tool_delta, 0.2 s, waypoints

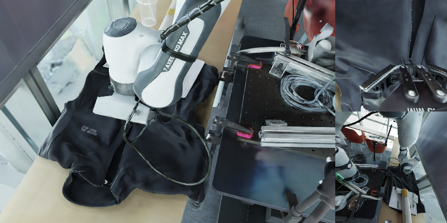R -99 703 480, -1 100 -1, -97 -1 24, 14. Camera 749, 0 81 59, 100 0 0

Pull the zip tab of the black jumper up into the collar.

R547506500502499504486
